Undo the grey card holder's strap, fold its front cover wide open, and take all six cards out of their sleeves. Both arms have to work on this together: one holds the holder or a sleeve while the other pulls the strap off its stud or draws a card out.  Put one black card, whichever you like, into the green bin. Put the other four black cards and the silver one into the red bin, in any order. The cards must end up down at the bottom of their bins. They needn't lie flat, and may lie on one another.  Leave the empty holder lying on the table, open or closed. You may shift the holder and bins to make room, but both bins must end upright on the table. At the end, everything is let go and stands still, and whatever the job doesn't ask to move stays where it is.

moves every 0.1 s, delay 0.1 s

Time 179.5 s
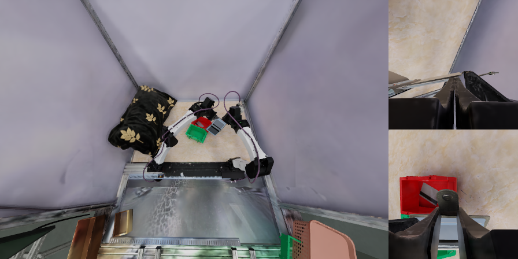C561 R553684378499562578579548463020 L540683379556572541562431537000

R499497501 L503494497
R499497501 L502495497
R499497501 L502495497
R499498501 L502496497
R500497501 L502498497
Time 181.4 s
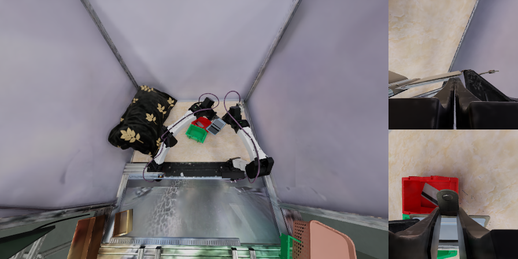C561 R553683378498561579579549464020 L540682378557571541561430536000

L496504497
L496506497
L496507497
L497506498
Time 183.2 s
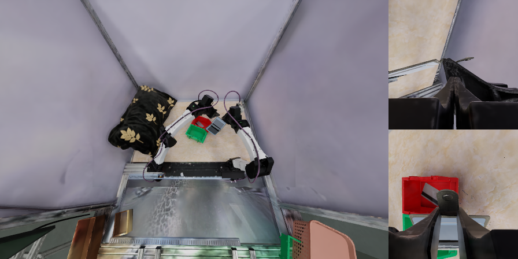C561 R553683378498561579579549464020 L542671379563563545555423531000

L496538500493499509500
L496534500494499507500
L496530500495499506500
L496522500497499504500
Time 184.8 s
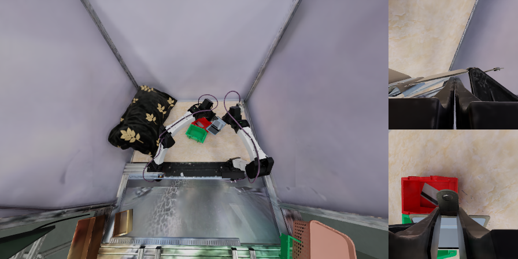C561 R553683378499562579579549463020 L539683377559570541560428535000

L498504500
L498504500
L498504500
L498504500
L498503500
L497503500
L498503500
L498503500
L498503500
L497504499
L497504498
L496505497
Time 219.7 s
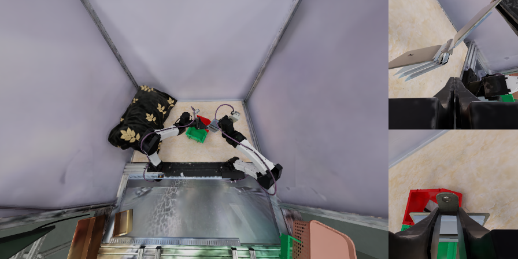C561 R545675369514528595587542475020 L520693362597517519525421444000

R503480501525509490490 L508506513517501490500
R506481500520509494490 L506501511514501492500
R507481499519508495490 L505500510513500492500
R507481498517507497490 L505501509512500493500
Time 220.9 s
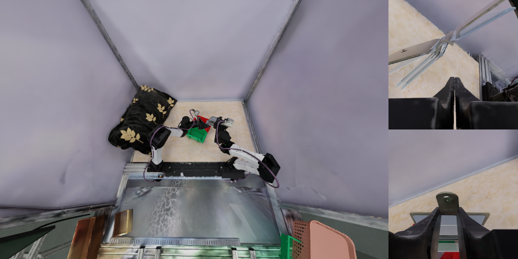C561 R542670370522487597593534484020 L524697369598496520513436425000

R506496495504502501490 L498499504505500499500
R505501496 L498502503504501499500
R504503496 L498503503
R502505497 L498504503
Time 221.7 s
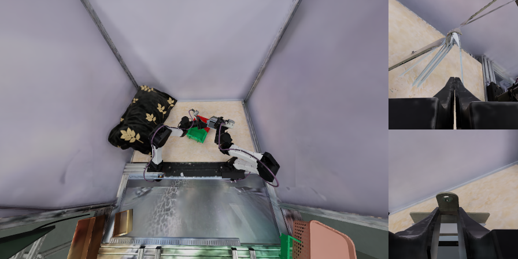C561 R543669369524484596592535483020 L523697370598494519512439421000

hold
hold
hold
hold
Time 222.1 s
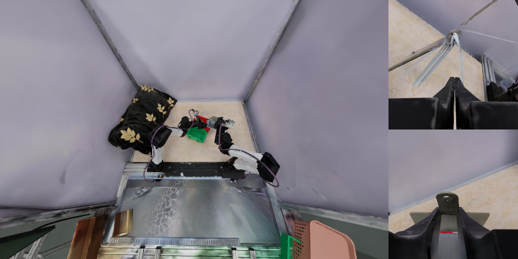C561 R543669369524484596592535483020 L523697369598494519512439421000

hold
hold
hold
hold
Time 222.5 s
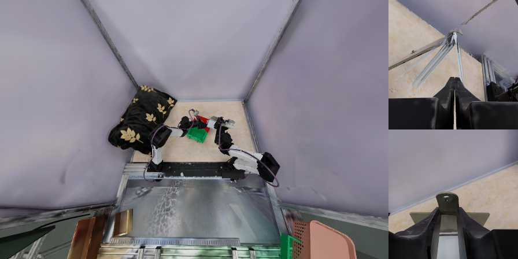C561 R543669369524484596592535483020 L523697369598494519512439421000

hold
R502501501495499502490 L502496495495499502500
R505502502490499504490 L503493490490499505500
R508502503486499506490 L505489485486499507500
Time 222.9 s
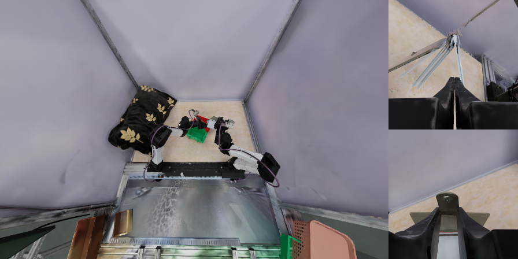C561 R543670368523487597592534483020 L523698369598496520513438423000

R507499505485499509490 L504482482483499507500
R507506506483499508490 L507476480483499507500
R505514505481498507490 L508478480482499508500
R505517503480497508490 L508482483482498509500
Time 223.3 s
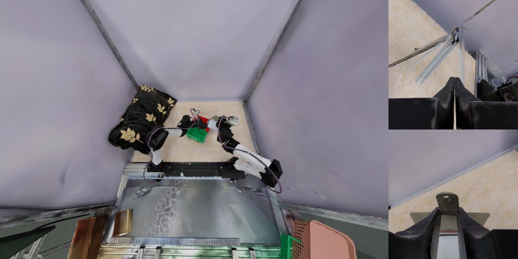C561 R546668369524501597589540478020 L525693366598504520517429431000

R506516502481497509490 L508485484481498510500
R507514501482498510490 L508486485482498510500
R507514500482498511490 L508485486483498510500
R507513500483498511490 L508485486484498510500
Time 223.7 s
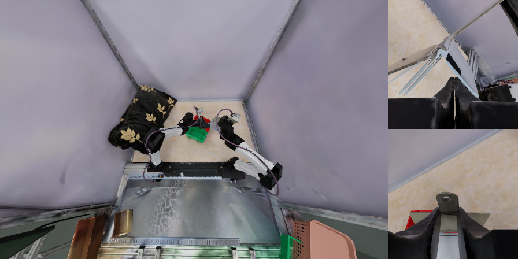C561 R549671370521519596587542473020 L528690363597516519524422443000

R506513500483497512490 L508484487485498510500
R506513500484497512490 L509485488486499510500
R505512499484497513490 L509486489486499510500
R502510503485495512490 L508489492486498509500
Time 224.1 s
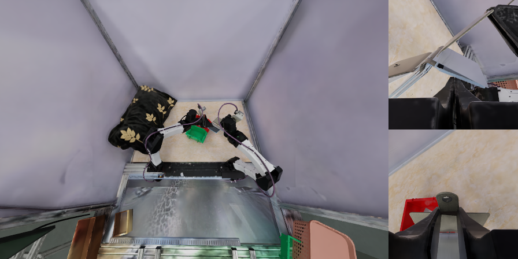C561 R553676370518536592583545466020 L532685362595525518531418452000

R500508506485494512490 L508496495485496509500
R498506511485492511490 L507504499484495510500
R496504513486491510490 L507509502483494510500
R494503515486490510490 L507511504483493510500
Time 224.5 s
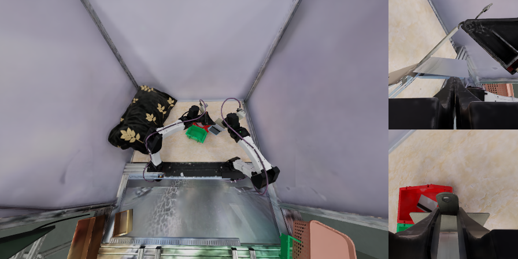C561 R555680372511552585580546462020 L534681364593531519536415460000

R493502515487489510490 L506510504484493509500
R493498511491491507490 L504509501487494507500
R494498509493491506490 L503509500488495507500
R495497507494492505490 L502509500489495506500
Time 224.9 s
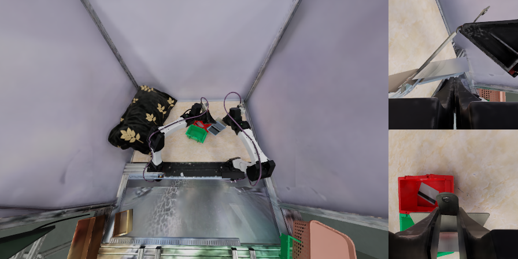C561 R554683375501564577579547461020 L536682367590538520542414472000

R497497510494492505490 L503507501489495506500
R499496510496495504490 L502506500491496505500
R499494507498496502490 L501506499493498504500
R499492504 L501506499496499503500
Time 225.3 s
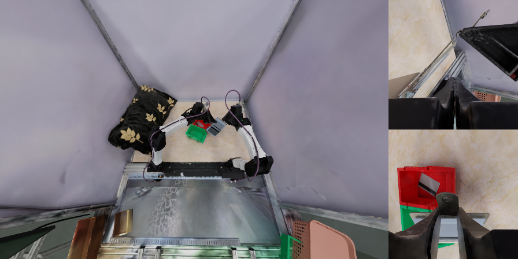C561 R553685376494569572579547462020 L537682368589541521545414478000

R500489504 L501506500498500502500
R501490506 L502505500
R502491506 L502504500
R502492506 L502502500500501500500
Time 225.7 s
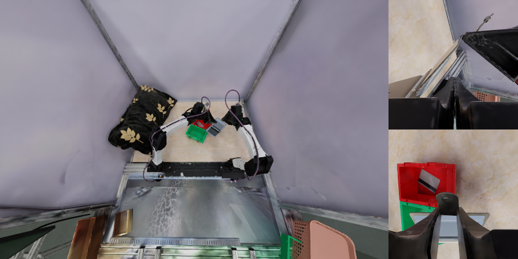C561 R552684376492569572580548463020 L537684369588542521546414479000

R502495504 L501502499
R501498502 L501501498
L501501498
L501501498
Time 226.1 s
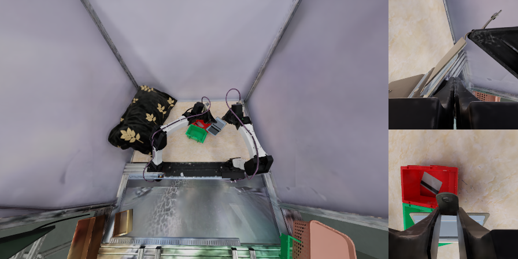C561 R553682377492568573580548464020 L538684369588542520546414479000

L501501498
L501501497
L501501498
L501500498
L501500498
L501500498
L501500498
hold
R500499499501501500490 L501496500497494502500
R501498498503502499490 L502492502493488504500
R500497497504503499490 L502487504490481506500
R501496496505503499490 L502484503488477508500
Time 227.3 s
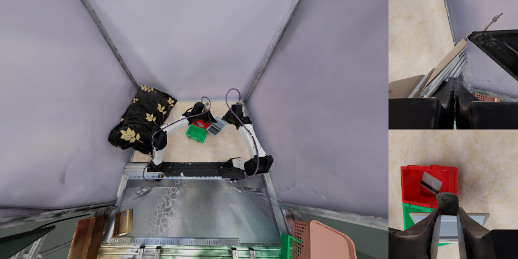C561 R553682377493567573580548464020 L538682370587544524548414483000

R501496494506504498490 L501487503486475509500
R500497493505504498490 L498492503484474510500
R500498493505504498490 L497497507483473512500
R501498494505505499490 L496504509482473513500
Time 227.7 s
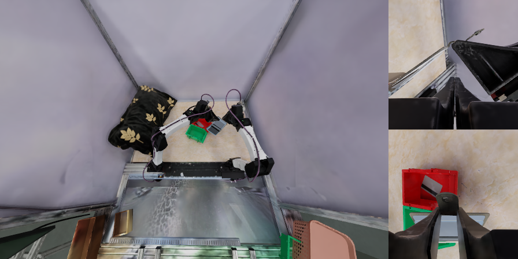C561 R553680376495564577581548465020 L541674370580549535553415500000

R502500495505505499490 L496511510482475514500
R501500495505505499490 L494517508483478514500
R501499496505505499490 L493519507484481514500
R501500497504504499490 L491518503487486511500
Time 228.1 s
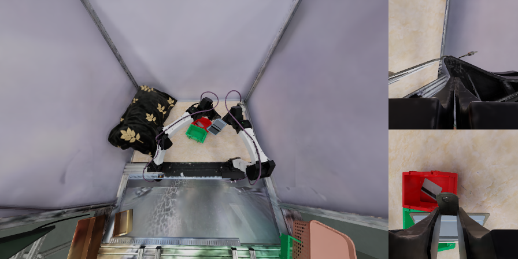C561 R553680375498562579581548465020 L544672374569559542557420520000

R501500498503504500490 L489518501490489510500
R501501499502503500490 L487518500492491509500
R500502498501503501490 L489513500494492506500
R500502498 L491511500496494505500
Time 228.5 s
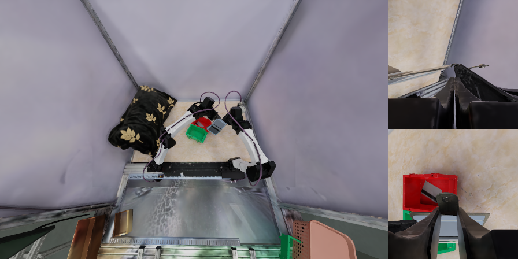C561 R553680375500560580580548464020 L543675375563566541559425529000

R500502498 L491510500497495504500
L492510500497495504500
L492510500497495504500
L492507500498495503500
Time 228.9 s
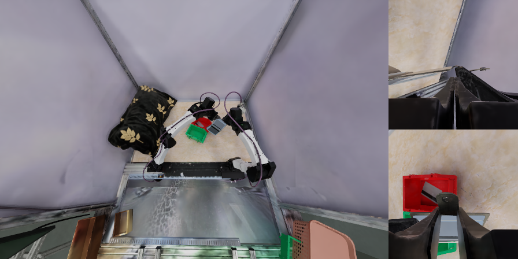C561 R554680374501560580579549463020 L542676375562566541560425530000

L492506500498495503500
L492506500498496503500
L493499500499496502500
L494496499
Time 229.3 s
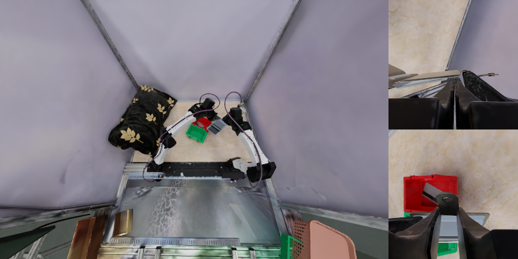C561 R554680374501559580579549463020 L542679375560569542561427533000

L495496498
L497494498
L498494498
L498493498
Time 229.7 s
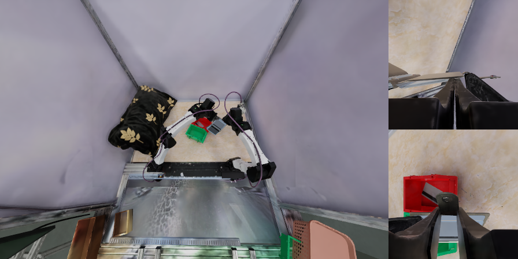C561 R554680374501560580579549463020 L541680375558570542561429535000

L499493498
L501494498
L502495499
L502497499
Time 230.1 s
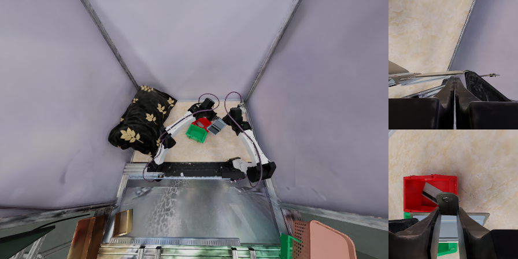C561 R554680374501560580579549463020 L540679375558570542561429535000

L502497500
L502497500
L502497500
L502498500
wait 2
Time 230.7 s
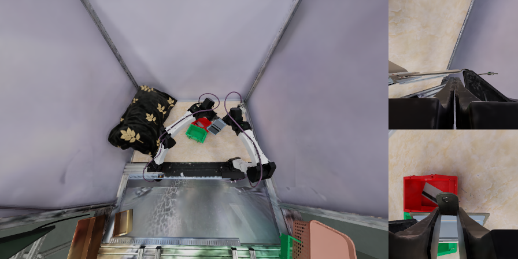C561 R554680374501560580579549463020 L540678375558569543561428534000

hold
L501501501
L500502502
L500503503
L499504503
L499505503
L498506503
L497507502
L496507501
L496504502
